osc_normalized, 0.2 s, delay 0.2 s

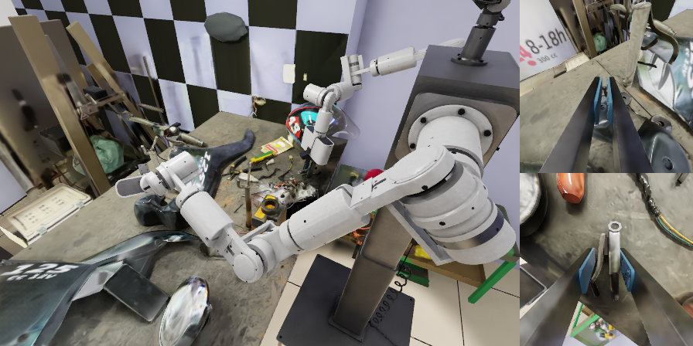R 356 -91 26, 10 12 -99, 77 -64 0, 29. L 751 384 149, 76 -34 -56, -49 -86 -14, 6. Camera 87 747 696, 41 -67 -62, -86 -51 0

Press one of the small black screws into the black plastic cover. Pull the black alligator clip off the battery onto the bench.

[-0.002, 0.002, 0.003, 0.003, 0.000, -0.003, 0.04, -0.003, 0.025, -0.062, -0.008, -0.173, 0.018, 0.97]
